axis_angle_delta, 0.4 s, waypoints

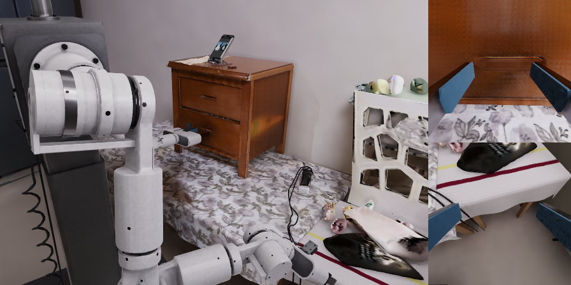R 509 -431 93, 73 -2 -69, 0 -100 2, 94. L 647 422 188, 94 32 -14, 32 -95 0, 70. Base. Head 23 46. Camera -100 -846 778, 50 77 -40, 84 -54 0

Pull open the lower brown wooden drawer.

right position: 0.0 0.0 0.0
left position: 0.5 -0.3 -0.2; rotation: -0.21 0.16 -0.97 0.4; gripper: 5.8
base: 0.0 0.0 0.0
